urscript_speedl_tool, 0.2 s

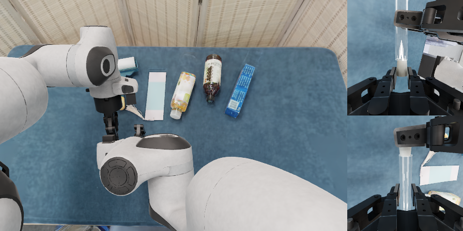R -98 728 219, 0 89 45, -1 -45 89, 19. L -183 719 224, 4 76 -65, 19 -65 -74, 18. Camera 858, 0 92 39, 100 0 0

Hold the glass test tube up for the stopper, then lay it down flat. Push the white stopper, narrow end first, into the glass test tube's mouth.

speedl(in_tool([0.001, 0.000, 0.000, 0.00, 0.00, 0.00]), a=5) # right
rq_move(255) # right
speedl(in_tool([0.031, -0.002, 0.002, 0.00, 0.00, 0.00]), a=5) # left
rq_move(255) # left
